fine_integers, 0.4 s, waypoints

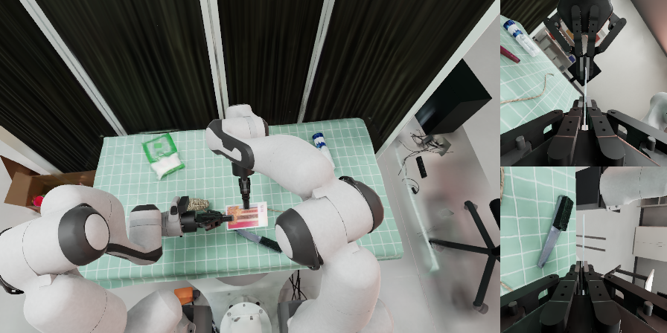R 375 -32 179, -77 -4 -64, -64 -3 77, 2. L 336 33 150, 6 -100 1, -64 -3 77, 2. Camera 51 -33 1179, 42 -2 -91, -4 -100 0
37454,-3152,17905,17362,-16442,-7688,234,33627,3280,15049,15152,-4935,5893,238

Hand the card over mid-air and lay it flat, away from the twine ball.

37490,-3237,17984,17361,-16442,-7651,7,33408,3298,15064,15147,-4968,5886,3025
